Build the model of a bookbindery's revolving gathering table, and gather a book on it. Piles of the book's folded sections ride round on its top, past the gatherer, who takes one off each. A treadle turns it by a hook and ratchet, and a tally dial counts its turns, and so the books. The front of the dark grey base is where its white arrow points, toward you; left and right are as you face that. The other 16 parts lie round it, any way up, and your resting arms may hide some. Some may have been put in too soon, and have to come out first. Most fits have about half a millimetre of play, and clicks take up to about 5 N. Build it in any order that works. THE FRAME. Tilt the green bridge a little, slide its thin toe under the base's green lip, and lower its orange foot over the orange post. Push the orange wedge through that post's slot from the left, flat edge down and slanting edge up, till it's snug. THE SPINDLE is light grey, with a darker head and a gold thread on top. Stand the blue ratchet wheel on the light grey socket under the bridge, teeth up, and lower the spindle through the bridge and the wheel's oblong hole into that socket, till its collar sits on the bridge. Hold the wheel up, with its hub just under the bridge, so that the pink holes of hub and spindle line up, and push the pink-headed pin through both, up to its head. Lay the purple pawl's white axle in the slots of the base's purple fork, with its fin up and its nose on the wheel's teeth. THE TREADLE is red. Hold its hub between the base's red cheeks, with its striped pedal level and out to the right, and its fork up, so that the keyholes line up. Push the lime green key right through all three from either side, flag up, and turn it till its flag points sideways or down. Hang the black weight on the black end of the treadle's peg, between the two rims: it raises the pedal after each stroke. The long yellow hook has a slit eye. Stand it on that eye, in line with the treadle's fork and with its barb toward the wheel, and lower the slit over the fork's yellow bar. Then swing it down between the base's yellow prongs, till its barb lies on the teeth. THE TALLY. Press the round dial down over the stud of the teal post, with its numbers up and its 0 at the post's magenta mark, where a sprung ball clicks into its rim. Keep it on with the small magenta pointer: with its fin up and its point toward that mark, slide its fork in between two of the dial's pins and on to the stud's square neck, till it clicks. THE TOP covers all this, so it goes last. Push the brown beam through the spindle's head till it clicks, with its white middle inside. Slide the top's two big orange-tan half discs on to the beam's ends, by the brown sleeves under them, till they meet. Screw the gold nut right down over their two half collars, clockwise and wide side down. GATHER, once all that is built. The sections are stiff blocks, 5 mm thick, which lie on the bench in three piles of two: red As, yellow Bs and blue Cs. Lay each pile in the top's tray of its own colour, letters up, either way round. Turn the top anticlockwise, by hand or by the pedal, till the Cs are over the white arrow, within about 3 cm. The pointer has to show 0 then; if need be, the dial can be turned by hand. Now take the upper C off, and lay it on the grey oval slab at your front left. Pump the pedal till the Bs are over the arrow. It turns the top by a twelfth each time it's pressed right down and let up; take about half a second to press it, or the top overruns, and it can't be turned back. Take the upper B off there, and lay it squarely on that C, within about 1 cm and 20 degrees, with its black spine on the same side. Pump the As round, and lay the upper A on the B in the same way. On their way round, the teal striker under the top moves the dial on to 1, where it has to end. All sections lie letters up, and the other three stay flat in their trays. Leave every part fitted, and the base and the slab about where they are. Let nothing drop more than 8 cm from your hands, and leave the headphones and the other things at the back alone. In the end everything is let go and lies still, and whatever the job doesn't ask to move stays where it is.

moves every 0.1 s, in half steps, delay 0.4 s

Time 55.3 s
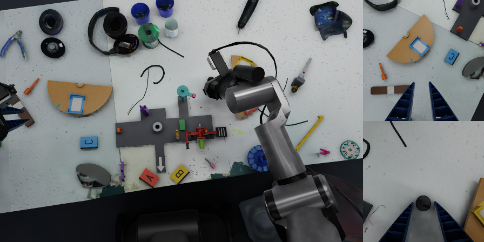C580 R532715322474587542586501551037e567640232 L396675284533591524559500419025e378596205

hold
R500502500500500500479
R500502500500500500479
R500500500500500500489
R500500500500500500490
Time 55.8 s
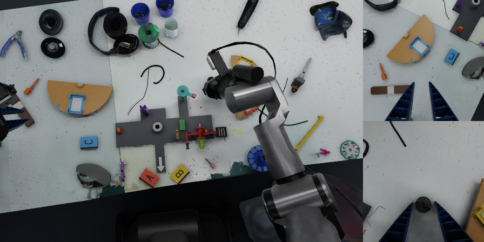C580 R532716323474587542586501551037e566640232 L396675284533591524559500419025e378596205

R500500500500500500490
R500500500500500500490
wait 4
R500488500
R500476500
R504470502
R508472501
R508476501
R508476501
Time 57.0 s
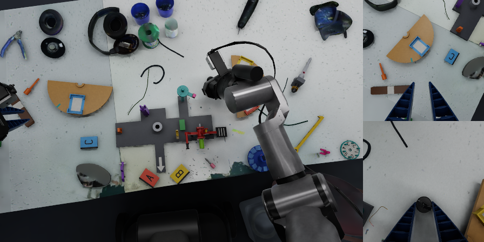C580 R531714323474587542586502551028e567640232 L396675284533591524559500419025e378596205

R506472500
R506470502
R508470503
R508470503
R506470502
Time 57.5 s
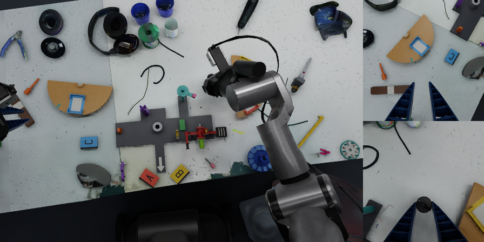C580 R531708322474587542586502551028e569639232 L396675284533591524559500419025e378596205

R504468502
R504468502
R504480504
R504492504
R504496502
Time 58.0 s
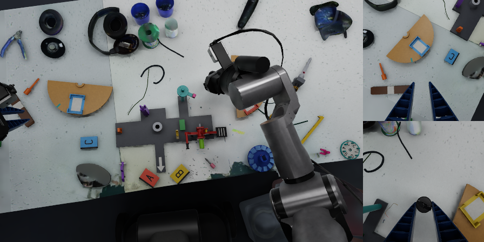C580 R531701322474587541586502551028e570638232 L396675284533591524559500419025e378596205

R504496502
R504496502
hold
hold
hold
R504500498e502500498
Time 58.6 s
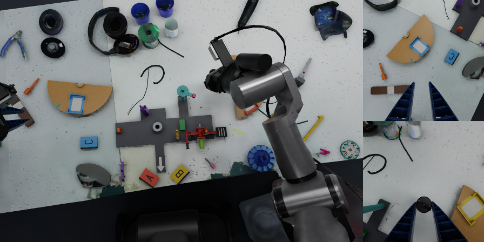C580 R531698322474587542586501551028e571638232 L396675284533591524559500419025e378596205

R515502491502500496490e511504489
R528506478505500490490e522510472
R537508461507498486490e533514456
R540508447509498485490e542514443
R541506435509496485490e547512431
R534500422509492485490e550508423
R527494412511492487490e552502418
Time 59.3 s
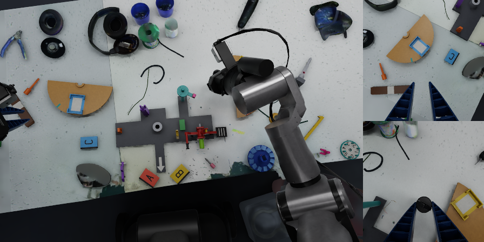C580 R535697321478587545586496551028e575639229 L396675284533591524559500419025e378596205

R515490403511492489490e550496415
R503484400509490491490e546490417
R493478399506488494490e542484423
R487474403506488496490e537480427
R485474411504490500490e533478436
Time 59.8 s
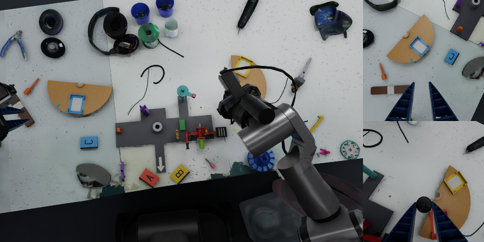C580 R543694304486583554582479553028e586640212 L396675284533591524559500419025e378596205

R484476423502492502490e526478448
R488480443e519482461
R493490463500496500490e510490477
R497498484e505494486
R500502494
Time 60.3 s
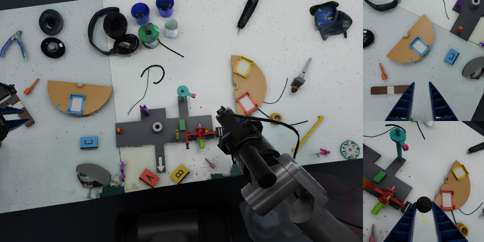C580 R541687281484580558577473558028e596636195 L396675284533591524559500419025e378596205

hold
hold
hold
hold
R487516487496502504490e488508493
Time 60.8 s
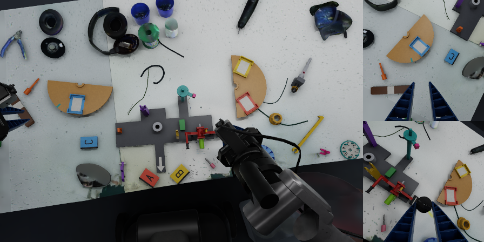C580 R539685275482580558575473560028e597635190 L396675284533591524559500419025e378596205

R453556460485508511490e463530483
R405594425474512520490e432550473
R369602400468510524490e412554467
R365580402470506520490e414546472
R401546431481502513490e439528481
R454518471491500507490e473510492
R488504493
hold
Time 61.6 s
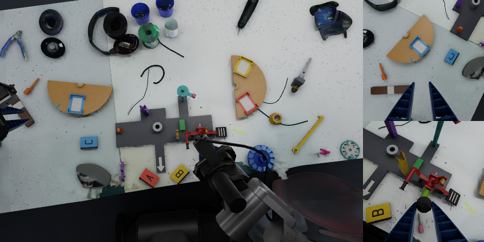C580 R520702260476586545582493557028e586642185 L396675284533591524559500419025e378596205

hold
hold
hold
hold
hold
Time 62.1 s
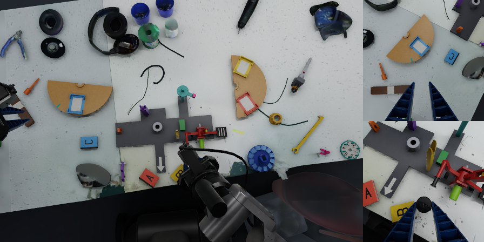C580 R511706254472587540582500557028e579646183 L396675284533591524559500419025e378596205

hold
R499502510502500500490
R501502520
R498500526504498500490
R498498528
R498498524
R498498524
R498498522
R499498520
R498498522
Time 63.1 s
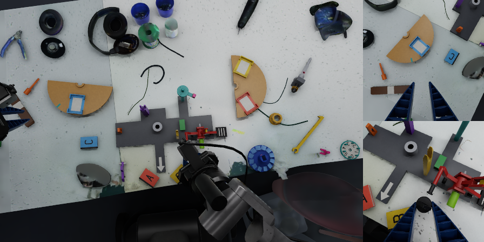C580 R511706258471587541582500558028e578646186 L396675284533591524559500419025e378596205

R496498522
R495504518
R499510514
R497506508
R496506506
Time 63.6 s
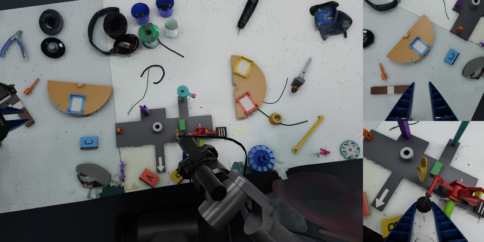C580 R510706262471586541582500558028e577647190 L396675284533591524559500419025e378596205

R494508504
R494510502
R494508502
R496508502
R496508504
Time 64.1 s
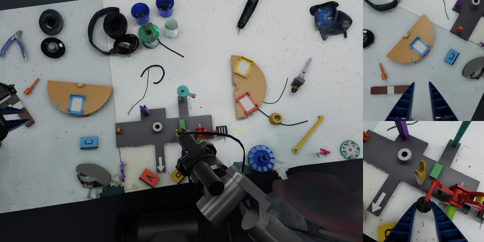C580 R510708264471586541582500557028e576648191 L396675284533591524559500419025e378596205

R498508502
R498506502
R496506502
R496508502
R496508502
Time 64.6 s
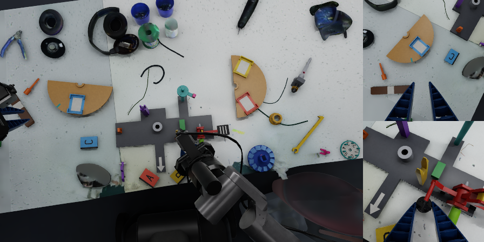C580 R509711264471586541582500557028e575648191 L396675284533591524559500419025e378596205

R498508502
R498508502
R498508502
R498504502
hold
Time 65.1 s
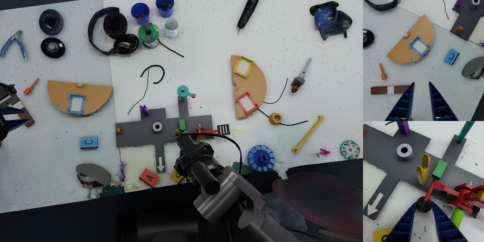C580 R509713264471586541582500558028e575648191 L396675284533591524559500419025e378596205

hold
hold
hold
hold
R498500500500498500514
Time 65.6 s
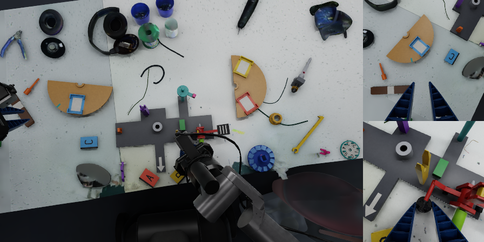C580 R508714264471586541582499558028e575648191 L396675284533591524559500419025e378596205

R498500500500498500508
hold
hold
hold
hold
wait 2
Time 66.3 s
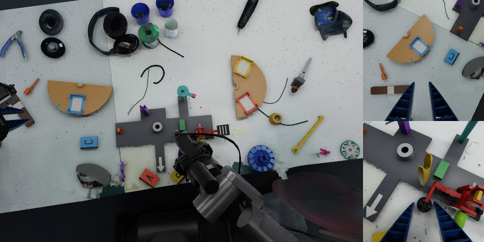C580 R508714265471586542581499558035e575648191 L396675284533591524559500419025e378596205

hold
R504490494
R509478491
R509476487
R509484489
R509482489
R511478487
R509476487
R509484489
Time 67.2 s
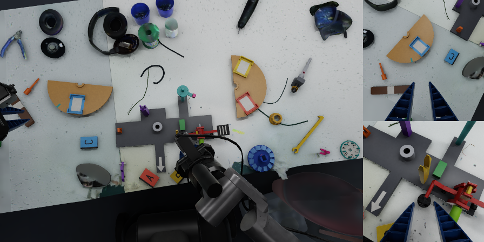C580 R509710263471586541581499559035e576648190 L396675284533591524559500419025e378596205

R504492494
R502500496
hold
hold
Re504498502
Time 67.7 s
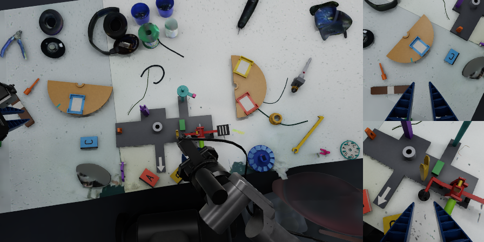C580 R511706261471586542581499559035e579647188 L396675284533591524559500419025e378596205

R501502492498494500500e519492517
R503502488494484498500e539484539
R511504487492478497500e558472562
R529506486488476493500e571456577
R555506486485476489500e576438588
R583502490483480483500e577420592
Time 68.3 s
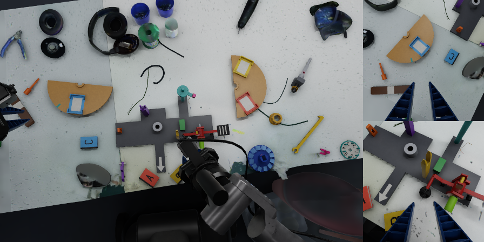C580 R511706259470587539579500561035e582645191 L396675284533591524559500419025e378596205

R611498496482488477500e574402590
R630486504480496474500e566388581
R642472510480506472500e557376566
R645458517484514473500e546374550
R635448520488520475500e538378531
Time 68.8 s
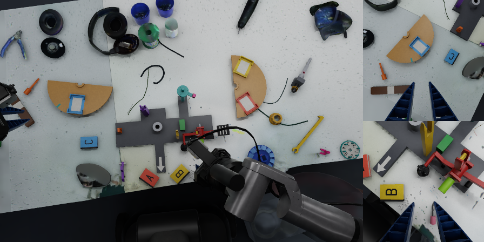C580 R524708253472594518567505574035e599630210 L396675284533591524559500419025e378596205

R621444517489524479500e527390514
R597446515493524483500e520408503
R571456511497520488500e512432497
R539472509498512494500e506458496
R516488505e502482498
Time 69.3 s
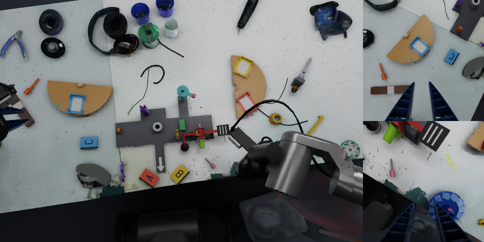C580 R558699253494600502575504566035e612601223 L396675284533591524559500419025e378596205

R504496504
hold
hold
hold
R500510502
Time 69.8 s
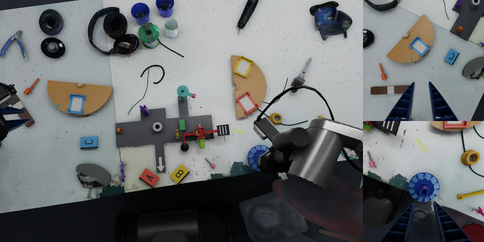C580 R570692255501600499582500557035e614589223 L396675284533591524559500419025e378596205

R500522500
R498526498
R498526496
R498520496
R498518496
R498518496
R498518496
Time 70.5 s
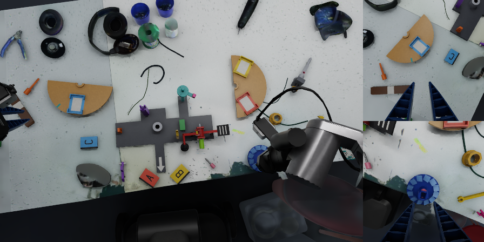C580 R570695255501600500583499556035e614591224 L396675284533591524559500419025e378596205

R498518496
R498516498
R498514496
R498512496
R498512496
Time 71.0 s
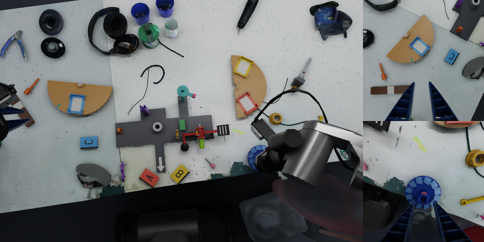C580 R570699255501600500583500556035e613594224 L396675284533591524559500419025e378596205

R498512498
R498512498
R498512496
R498512496
R498512496
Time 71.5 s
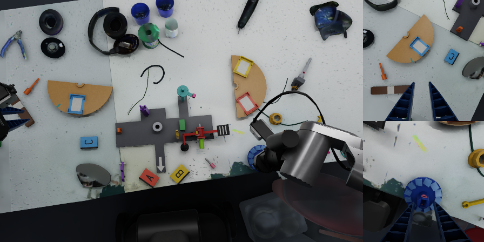C580 R570702255501600500583500556035e613596224 L396675284533591524559500419025e378596205

R498512496
R498512496
R498512496
R498508498
R498506496
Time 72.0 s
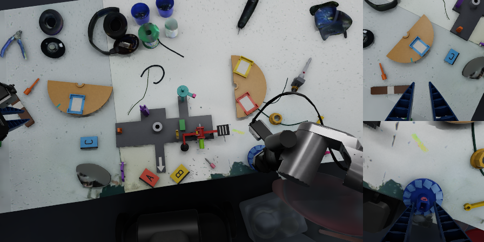C580 R570704255501600500583500556035e612597225 L396675284533591524559500419025e378596205

R498504498
R498502496
R498502496
R498502496
hold
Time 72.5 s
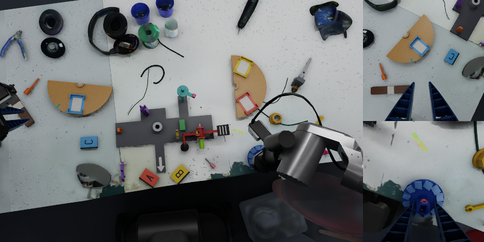C580 R570706255501600499583500556035e612598225 L396675284533591524559500419025e378596205

hold
R498500500500500500478
R498500500500500500478
R500500500500500500488
R500500500500500500490
R500500500500500500490
R500500500500500500490
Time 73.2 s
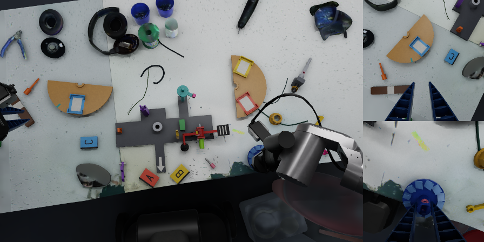C580 R570706255501600499583500556024e612598225 L396675284533591524559500419025e378596205

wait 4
R500488500
R500476500
R504468504
R504468506
R502472506
R502472506
R502468506
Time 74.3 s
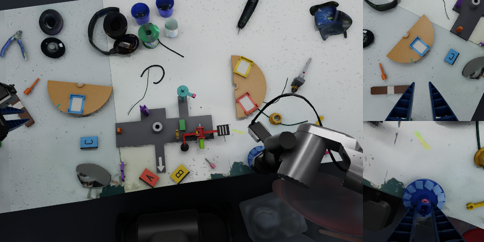C580 R570705254500600499583501556024e612597224 L396675284533591524559500419025e378596205

R504466506
R504468506
R504468506
R502468506
R502468506
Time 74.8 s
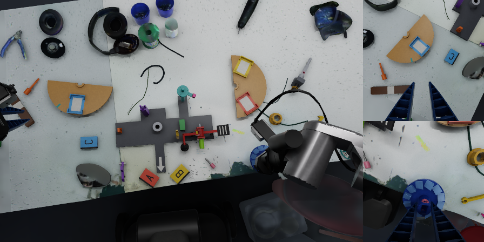C580 R570697254500600499583501556024e614592224 L396675284533591524559500419025e378596205

R502468504
R504480504
R504492506
R502498504
R502498504
